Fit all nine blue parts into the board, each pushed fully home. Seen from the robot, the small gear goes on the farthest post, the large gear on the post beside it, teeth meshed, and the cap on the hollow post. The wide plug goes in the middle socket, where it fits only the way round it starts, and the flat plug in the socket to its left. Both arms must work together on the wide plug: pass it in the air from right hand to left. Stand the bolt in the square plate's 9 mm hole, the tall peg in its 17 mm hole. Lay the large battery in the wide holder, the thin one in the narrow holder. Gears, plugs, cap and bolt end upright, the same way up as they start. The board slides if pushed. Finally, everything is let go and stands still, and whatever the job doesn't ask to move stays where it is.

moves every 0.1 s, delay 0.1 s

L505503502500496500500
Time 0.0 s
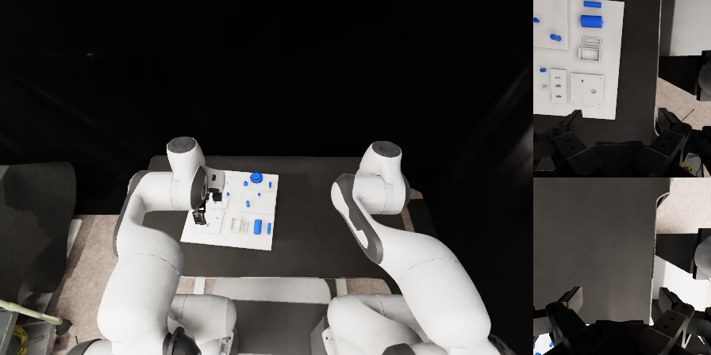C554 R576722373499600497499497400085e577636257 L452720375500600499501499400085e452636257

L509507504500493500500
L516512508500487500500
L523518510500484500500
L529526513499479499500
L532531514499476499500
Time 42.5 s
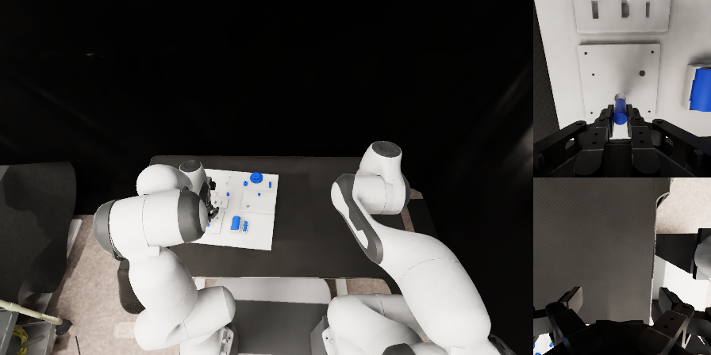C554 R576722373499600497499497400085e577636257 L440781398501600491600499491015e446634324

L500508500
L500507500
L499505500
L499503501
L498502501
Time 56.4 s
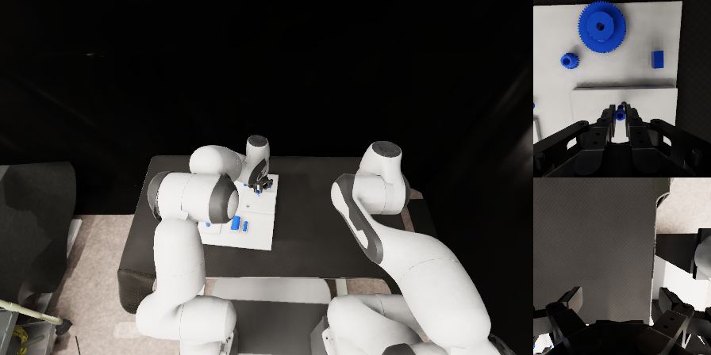C554 R576722373499600497499497400085e577636257 L493782435498600500599502490011e460650347

L461491470496499497490
L459493467496499497490
L468495471497499497490
L469495471497500498490
L469496471497500498490
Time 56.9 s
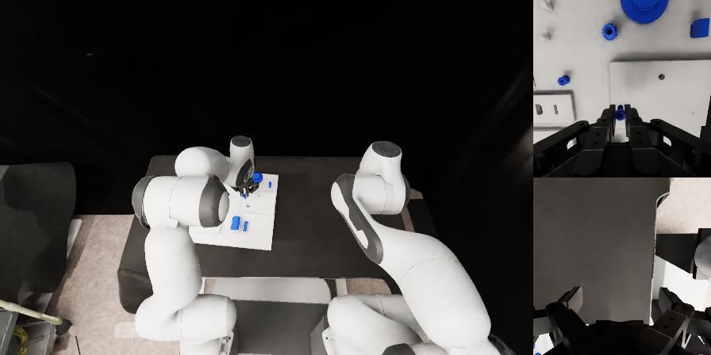C554 R576722373499600497499497400085e577636257 L478779428498600495600502490011e455644341

L470497471497500497490
L466498470497499497490
L462498470497499498490
L463498471498499498490
L465500472498499498490
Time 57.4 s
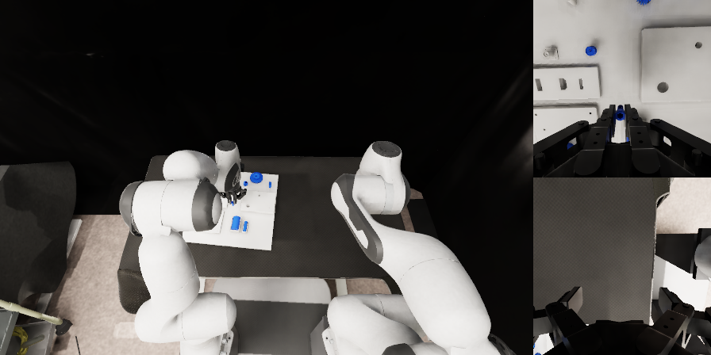C554 R576722373499600497499497400085e577636257 L465779419498600491599501490011e451641336

L469500474498499498490
L474501477
L484500483
L489502486500499497490
L492503489501499497490
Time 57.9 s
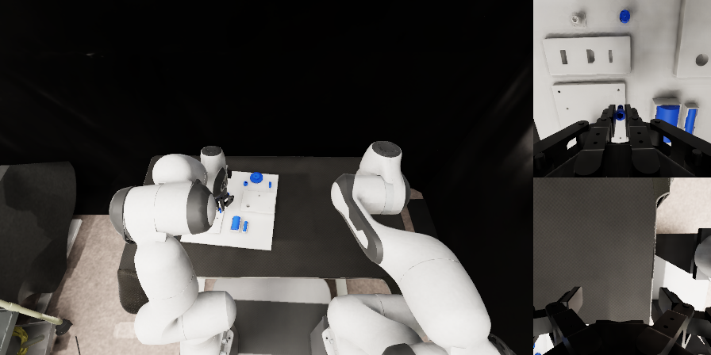C554 R576722373499600497499497400085e577636257 L453780411498599487599501490011e449638332

L492503490501499497490
L492503491502499497490
L492503493502499497490
L495504495503499498490
L497506496503499498490
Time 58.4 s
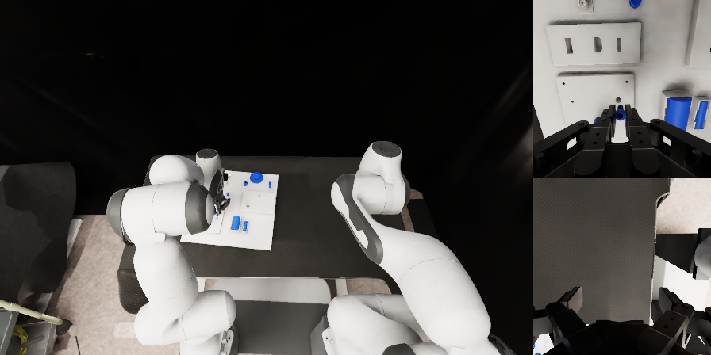C554 R576722373499600497499497400085e577636257 L450781408498599485599500490011e448638332

L499508497503499498490
L500508498503500498490
L500506499502500498490
L501505500502500498490
L501504501502500498490
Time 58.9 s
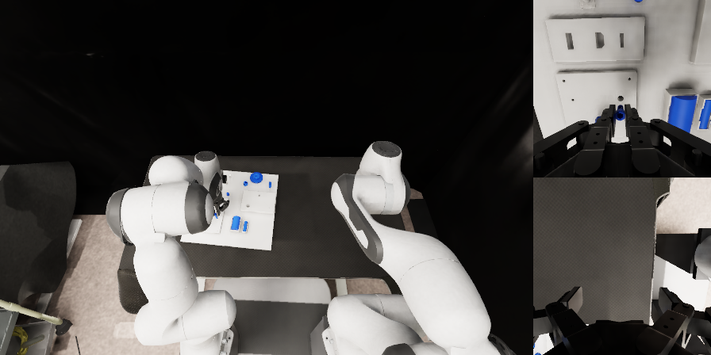C554 R576722373499600497499497400085e577636257 L449782407498599486600500490011e448638332

L501504501502499498490
L501504501502499498490
L501504500
L501504500
L500503500
hold
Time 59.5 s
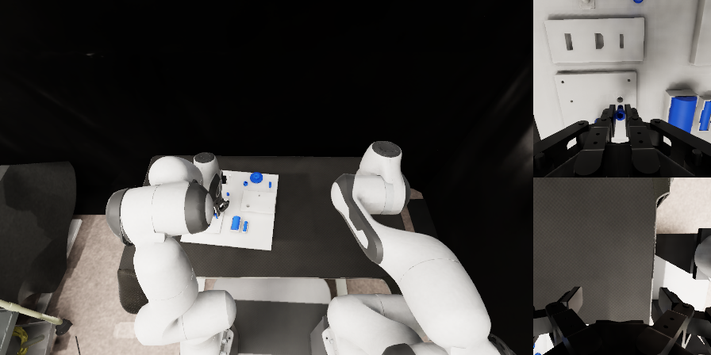C554 R576722373499600497499497400085e577636257 L449783407500599488600499491011e448638332

hold
hold
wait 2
L501502501501500500490
L501504502502500499490
L501506501
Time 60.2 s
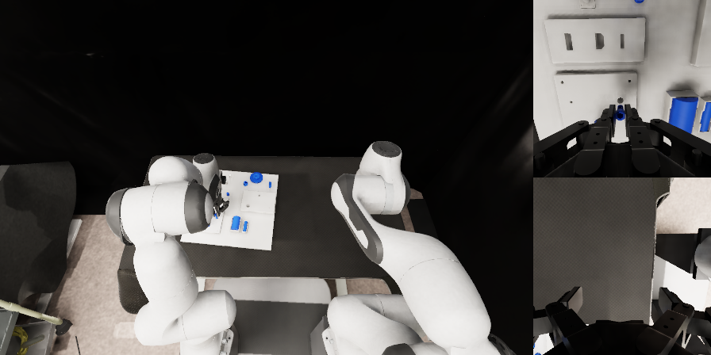C554 R576722373499600497499497400085e577636257 L449784407500599488600499491011e447638332

L500507499
L500507498
L499506499
L499504499
L499502499
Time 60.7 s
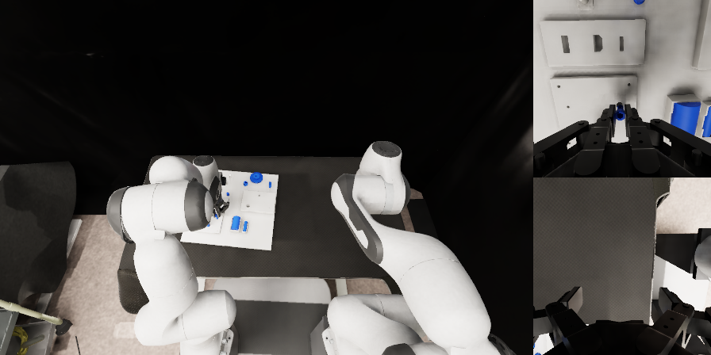C554 R576722373499600497499497400085e577636257 L449786407501599490600498491011e447639334

L500502499
L500502499
L500502499
hold
L500502500
L500502501
L500502501
L500502502
L500502502
L500502502
L500502503
L500502503
L500502504
L500502504
L500503505
L500503505
L500504505
L500505504
L500506502502501501490
L500504500505501501490
L500500499507501501490
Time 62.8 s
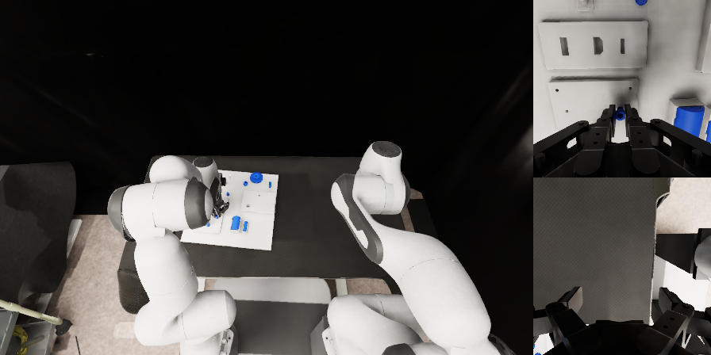C554 R576722373499600497499497400085e577636257 L449788408502600490600498491011e447640335

L500500498509501501490
L500500498508501501490
L500500499505501501490
L500500499503501501490
hold
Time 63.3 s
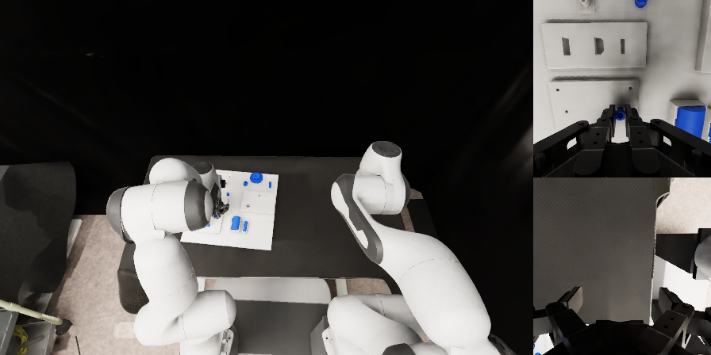C554 R576722373499600497499497400085e577636257 L449788407501600498600498492011e447639333

hold
hold
L500500499501501501537
L500500499501501501537
L500500499501501501537
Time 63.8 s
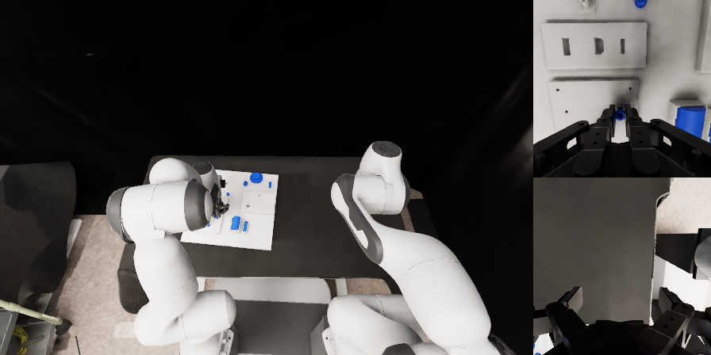C554 R576722373499600497499497400085e577636257 L449788407502600498600498492017e447639334

L500499499501501502526
L499497499500501502512
L500495499
L500495500
L500495500
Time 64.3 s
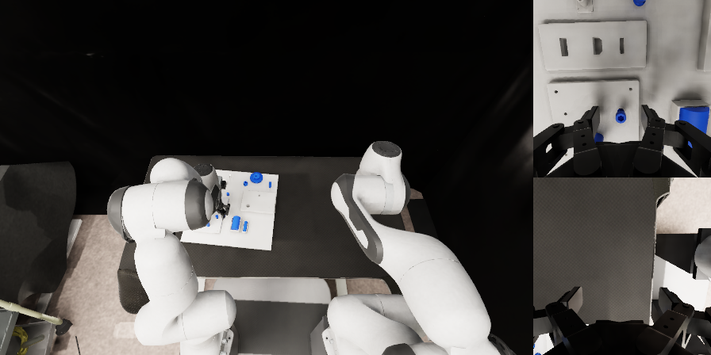C554 R576722373499600497499497400085e577636257 L449790407501600499599499490048e447640334

L500495500
L500495500
L499495499
L499496499
L500488499
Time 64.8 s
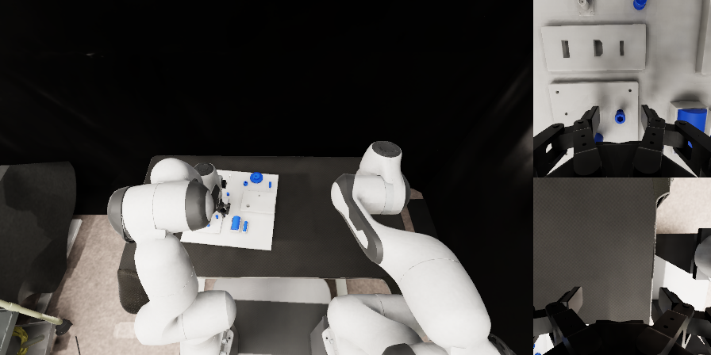C554 R576722373499600497499497400085e577636257 L449789408500600499600500491048e447639333

L502480500
L511478512
L521479523
L524486526
L530493532
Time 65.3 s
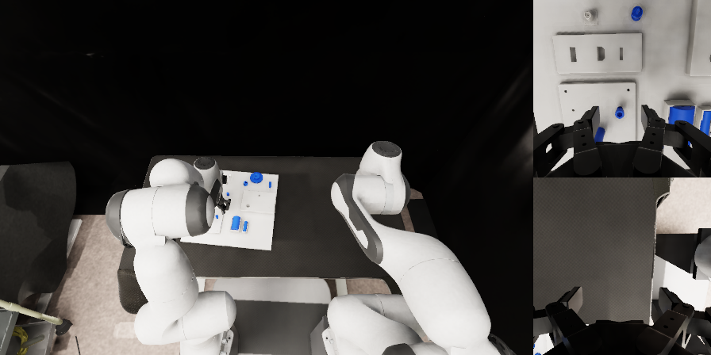C554 R576722373499600497499497400085e577636257 L451782410499600499600501490048e449637330

L532499536
L534503540
L526508534
L527511536499500498500
L527512538
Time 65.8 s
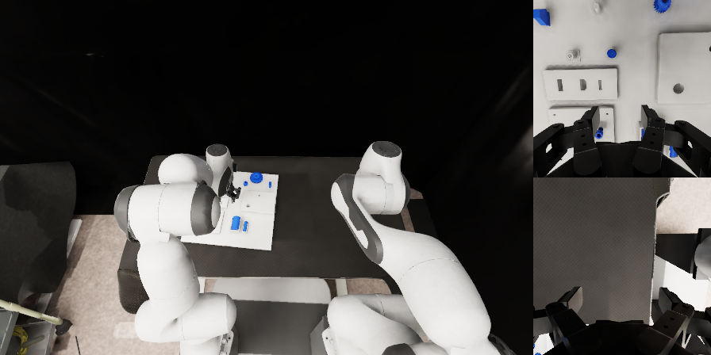C554 R576722373499600497499497400085e577636257 L460777421498600500600502491048e452639333

L531512542
L526511535
L527512537
L528513539
L531513543
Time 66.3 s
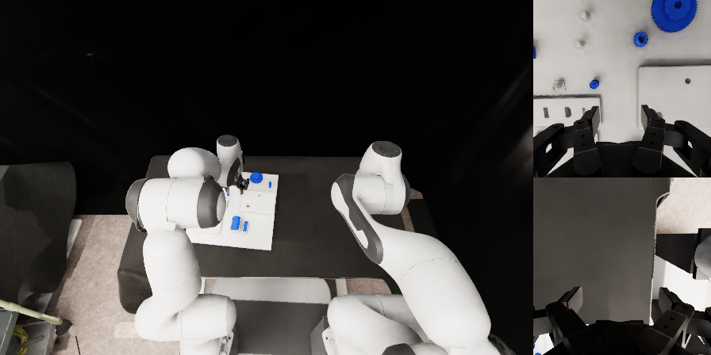C554 R576722373499600497499497400085e577636257 L469777432499600500600501491048e454643340

L526513536
L527515538
L528516539
L528515541
L529516542500500499500
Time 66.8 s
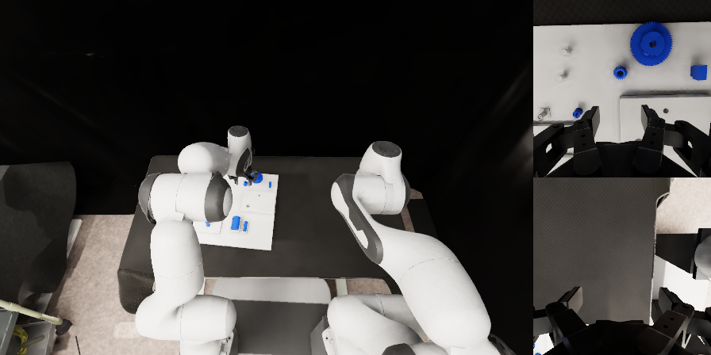C554 R576722373499600497499497400085e577636257 L478777444499600500600501491048e457650347

L527517540
L523518535
L516517527
L512517523
L510517521
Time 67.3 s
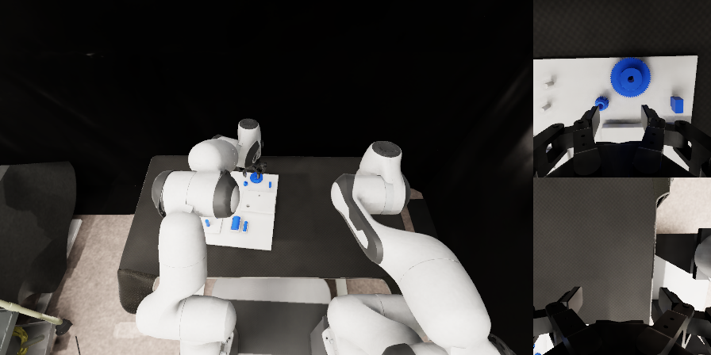C554 R576722373499600497499497400085e577636257 L486779454499600501600501490048e460657354

L510516519
L510516518
L509515516
L508517514
L506519513
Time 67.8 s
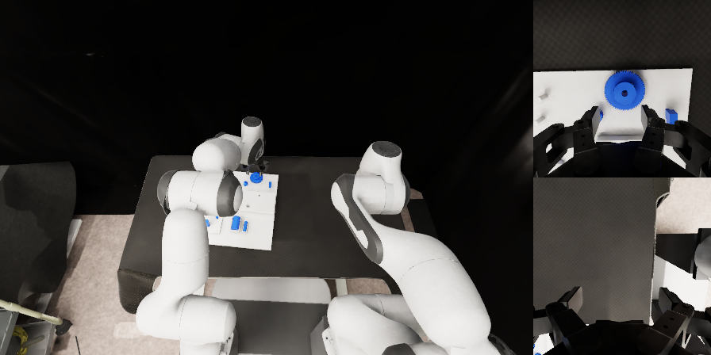C554 R576722373499600497499497400085e577636257 L489780458499600501600501490048e461661357

L505520512
L504519510
L503516508
L503513507
L503511507
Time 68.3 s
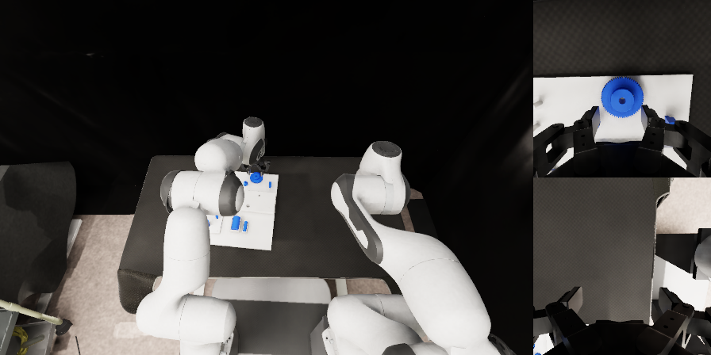C554 R576722373499600497499497400085e577636257 L490782460499600501600501490048e462663359

L502511506
L502511506
L502511505
L502509504
L501505503
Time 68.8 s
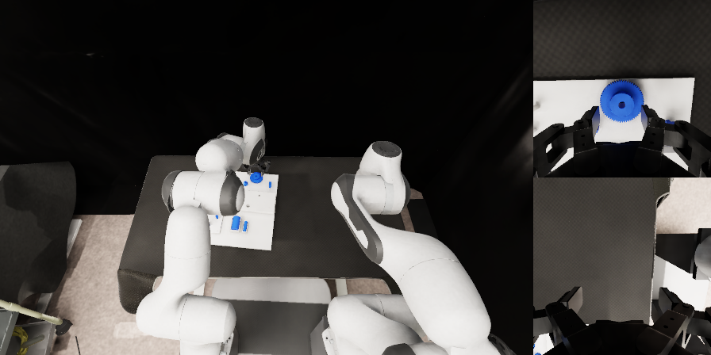C554 R576722373499600497499497400085e577636257 L490785461499600500600501491048e462665360

hold
L501497500
L501496499
L501497498
L500498497
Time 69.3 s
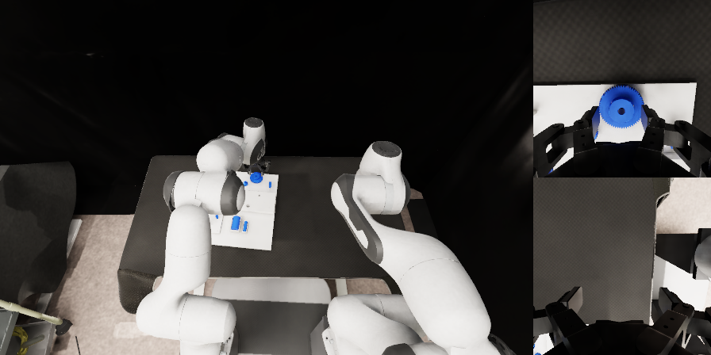C554 R576722373499600497499497400085e577636257 L490786462500600500600500491048e462667361

L500498497
L500498497
L500498497
L500498497
L500498497
L500501497
L500505497
L500506497
L500508498
L500510499
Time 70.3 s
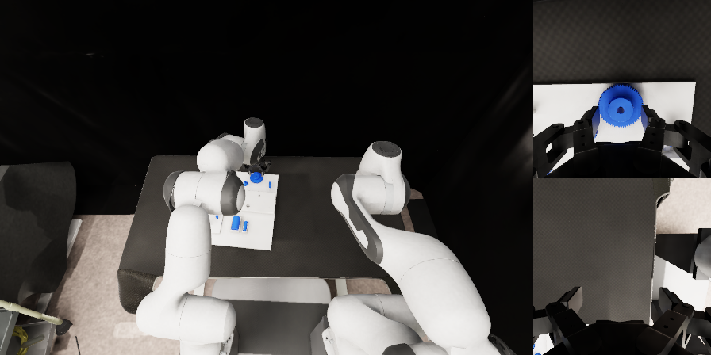C554 R576722373499600497499497400085e577636257 L490786462500600500600500491048e462667361

L500511500
L500512500
L500511501
L501510502
L501509503
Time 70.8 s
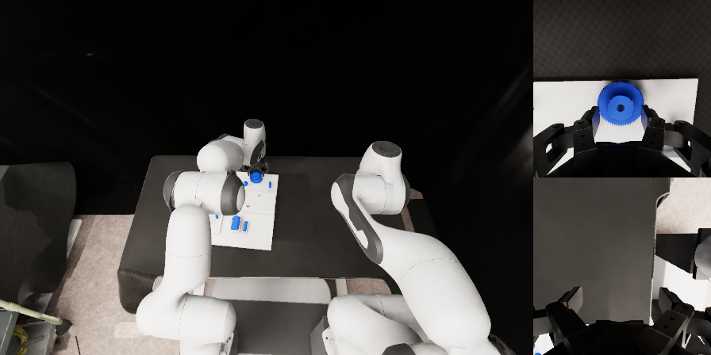C554 R576722373499600497499497400085e577636257 L490787461499600499600501491048e462667361

L501508504
L501508504
L501508504
L501507504
L500506504
L500503503
L499500503
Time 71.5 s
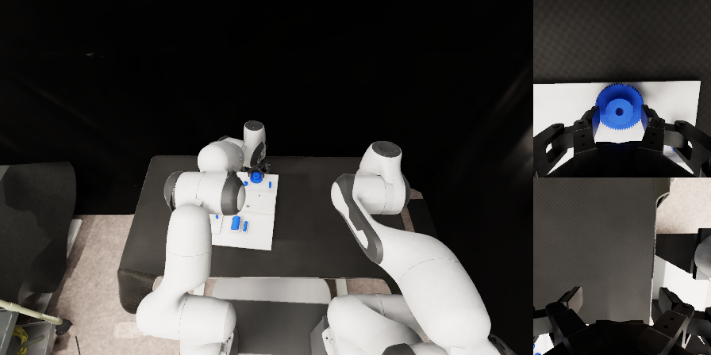C554 R576722373499600497499497400085e577636257 L491789461500600500600500491048e462668362

L499498502
L499498502
L500498502
L500498501
L501498501
hold
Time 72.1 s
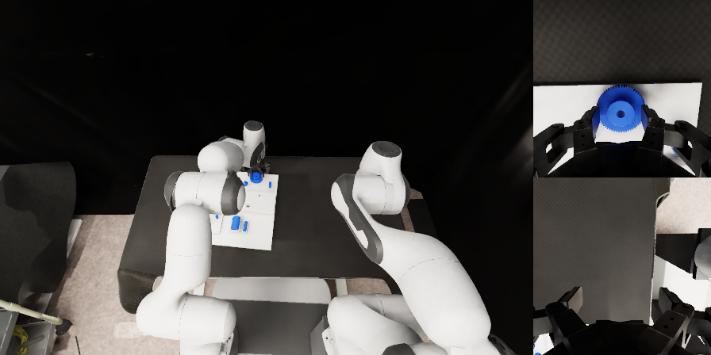C554 R576722373499600497499497400085e577636257 L490789462500600500600500491048e462668362

hold
hold
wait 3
L499500499499500500460
L500500499499500500460
L500500499499500500460
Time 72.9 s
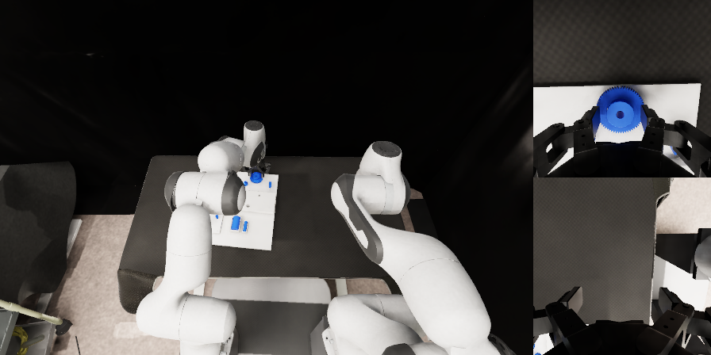C554 R576722373499600497499497400085e577636257 L491789462500600501600500490040e462668362

L500500499500500500469
L500501499500500500469
L500501499500500500469
L500501499
L500501499
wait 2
L499493499
L499485499
L489475497
L479466495
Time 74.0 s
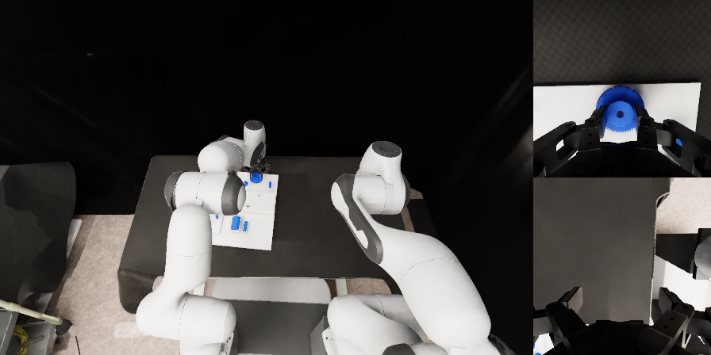C554 R576722373499600497499497400085e577636257 L490788462499600500600501490031e462668361

L466466491
L456470486
L455477482
L453485479
L454489478
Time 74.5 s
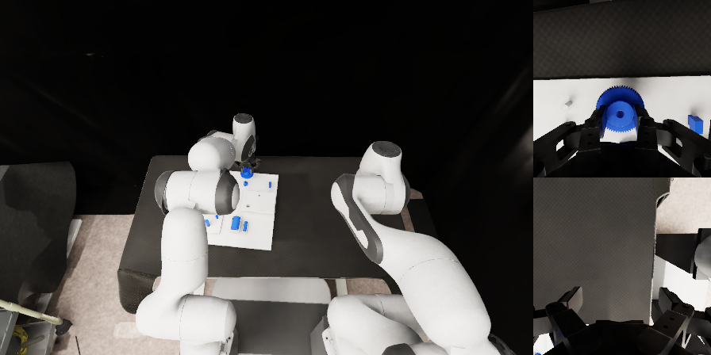C554 R576722373499600497499497400085e577636257 L478779461498600500599502490031e458662358

L461492480
L465495483
L470496485
L474498487
L483497489
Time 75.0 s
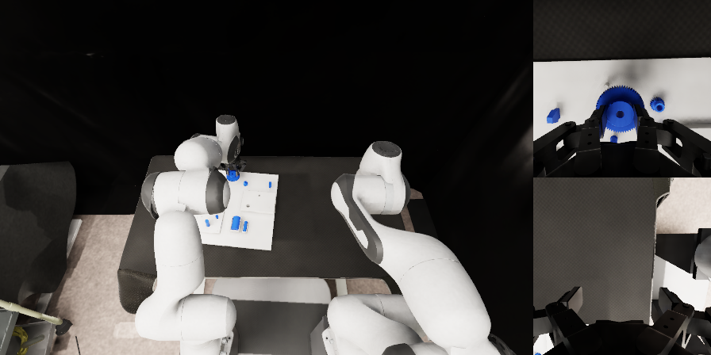C554 R576722373499600497499497400085e577636257 L463779457498600499599502490031e453657355

L487499490
L489499491
L490500492
L490500492
L491499493
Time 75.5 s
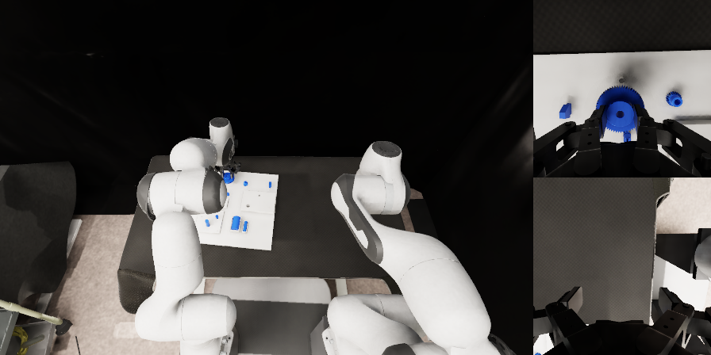C554 R576722373499600497499497400085e577636257 L457780455498600498599502490031e451656354

L494501494
L497502495
L499504495
L500503496
L500502497
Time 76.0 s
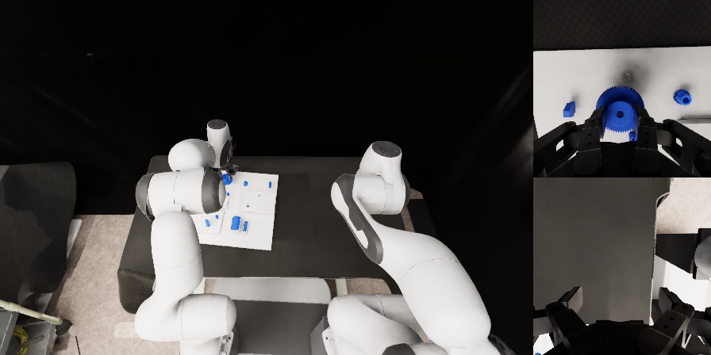C554 R576722373499600497499497400085e577636257 L455782454498600498599502490031e450656354

L500501498
hold
hold
L500500498
L500499497
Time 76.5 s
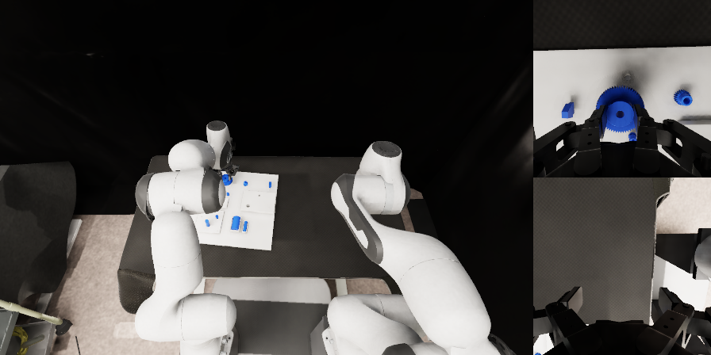C554 R576722373499600497499497400085e577636257 L455783454499600500600501490031e450656354

L501497497
L502496498
L502496498
L501497499
hold
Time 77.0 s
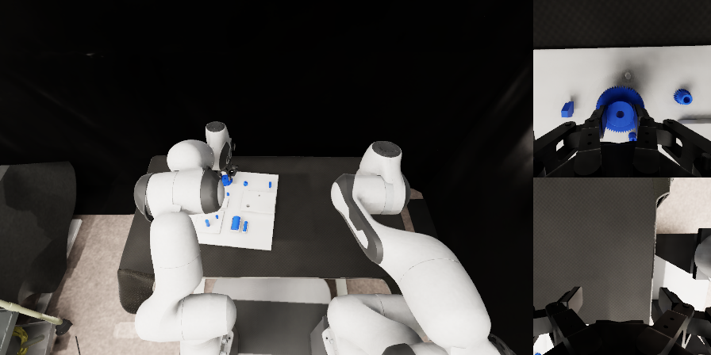C554 R576722373499600497499497400085e577636257 L455782453500600500600500490031e450656354

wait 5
L500503500
L500505500
L500507500
L500508501
L500509502
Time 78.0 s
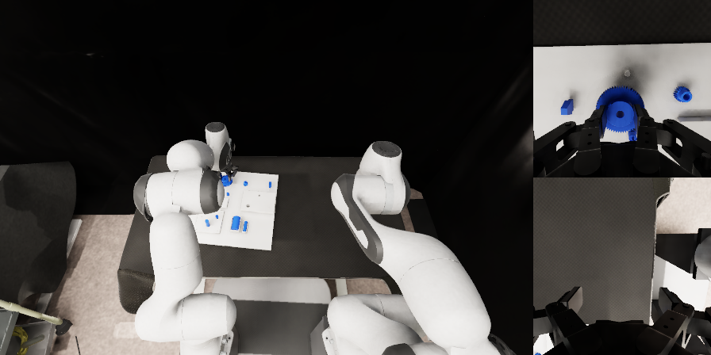C554 R576722373499600497499497400085e577636257 L455782452500600500600500490031e450656353

L500509503
L500509504
L500509505
L500508506
L500507506
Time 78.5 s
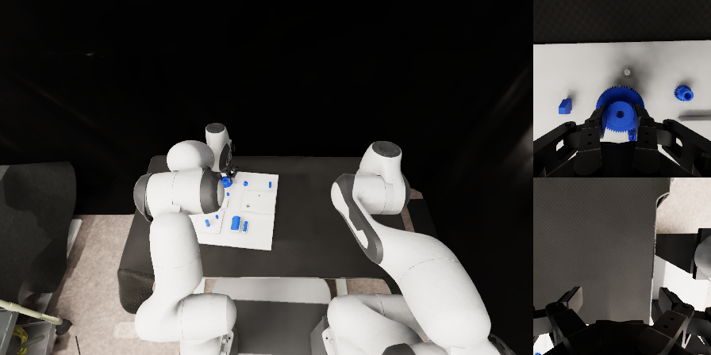C554 R576722373499600497499497400085e577636257 L455783452500600500600500490031e450656353

L500506507
L500506507
L500506508
L500506508
L500506509
L500506509
L500506510
L500507510
L500507511
L500507511
L500508511
L500508510
L500509510
L500510509
L500510509
L500510509
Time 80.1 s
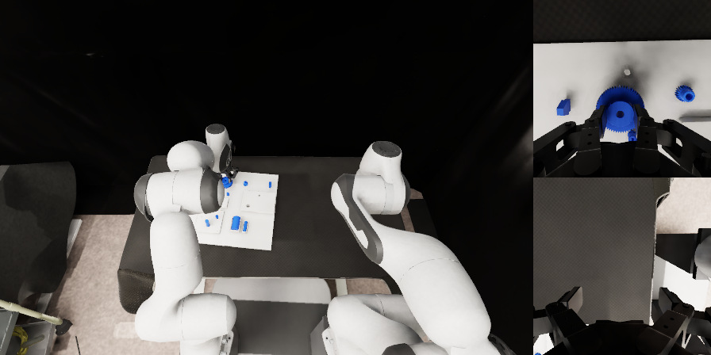C554 R576722373499600497499497400085e577636257 L455784451500600499600500490031e450656354

L500509509
L500509509
L500509509
L500509509
L500509509
L500509508
L500509506
L500500500
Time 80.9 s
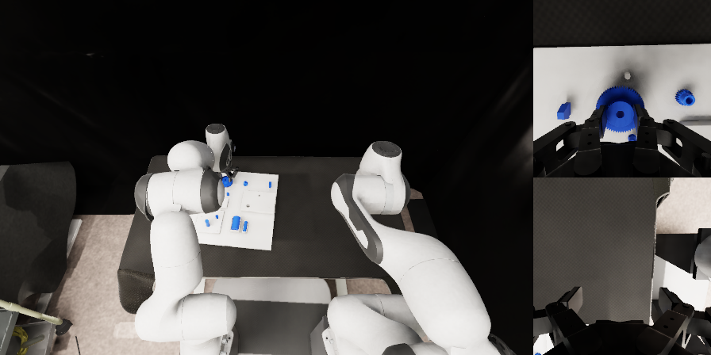C554 R576722373499600497499497400085e577636257 L455785453500600500600500490031e450657354

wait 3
L500498500
L500496500
L500494500
L500492500
L500490501
L499488501
L499488501
L499487500
L499491498
L499494497
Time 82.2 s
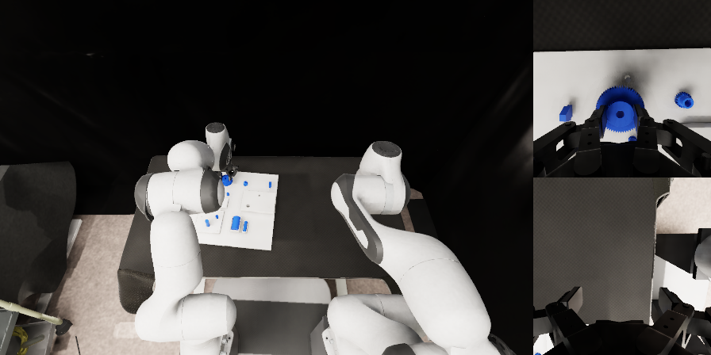C554 R576722373499600497499497400085e577636257 L455784454500600501600500491031e450657354

L499494496
L499494496
L499494496
L499494496
L499494496
L499494496
L499494497
L499494498
L499495499
L500496499
